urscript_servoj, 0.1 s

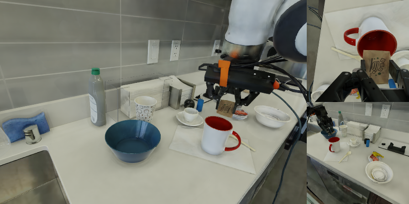R joints 2 -20 9 -151 -20 132 93, 413 22 171, 9 -30 -95, 93 37 -3, 45. Camera 220 506 393, 67 -61 -43, -64 -76 8
servoj([0.0377, -0.3563, 0.1588, -2.6385, -0.3549, 2.3034, 1.6283])
rq_move(124)

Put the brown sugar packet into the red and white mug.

servoj([0.0113, -0.2784, 0.1703, -2.6694, -0.4031, 2.4229, 1.7041])
rq_move(239)
